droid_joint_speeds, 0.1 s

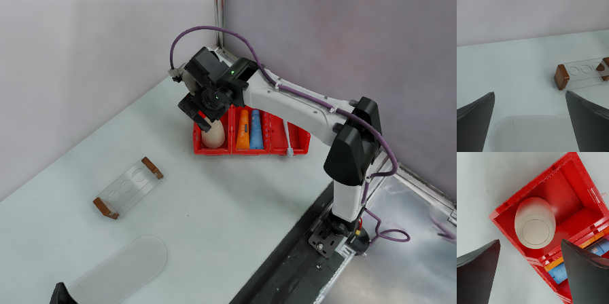R joints 7 113 103 -49 0 -1, 465 -248 152, 51 7 -85, 14 -99 1, 74. L joints 1 55 37 12 12 0, 353 279 259, 98 -19 -8, -19 -98 3, 87. Camera 153 -18 764, 29 -28 -91, -72 -70 -1

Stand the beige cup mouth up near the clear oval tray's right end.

[-0.01, 0.16, 0.23, -0.16, 0.00, 0.02, 0.15, 0.00, 0.00, 0.00, 0.00, 0.00, 0.00, 0.00]
